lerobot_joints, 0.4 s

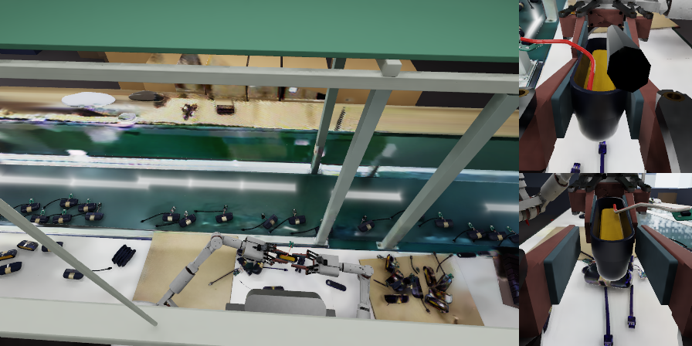R joints 101 -90 -77 -80 88 98 -89, 386 -88 135, 9 100 0, 100 -9 0, 40. L joints -101 -83 129 -112 -67 68 50, 392 -45 139, -8 -94 -34, -100 9 -1, 28. Camera -102 39 1289, 65 4 -76, 6 -100 0
{"right_j1.pos": 101.5, "right_j2.pos": -89.9, "right_j3.pos": -77.1, "right_j4.pos": -79.9, "right_j5.pos": 88.1, "right_j6.pos": 97.7, "right_j7.pos": -89.0, "right_grip.pos": 52, "left_j1.pos": -100.9, "left_j2.pos": -83.0, "left_j3.pos": 128.5, "left_j4.pos": -112.1, "left_j5.pos": -66.6, "left_j6.pos": 67.7, "left_j7.pos": 50.4, "left_grip.pos": 36}

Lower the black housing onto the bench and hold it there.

{"right_j1.pos": 103.2, "right_j2.pos": -88.0, "right_j3.pos": -74.5, "right_j4.pos": -87.4, "right_j5.pos": 90.8, "right_j6.pos": 100.3, "right_j7.pos": -79.7, "right_grip.pos": 54, "left_j1.pos": -100.9, "left_j2.pos": -83.0, "left_j3.pos": 128.5, "left_j4.pos": -112.2, "left_j5.pos": -66.9, "left_j6.pos": 67.8, "left_j7.pos": 50.5, "left_grip.pos": 0}
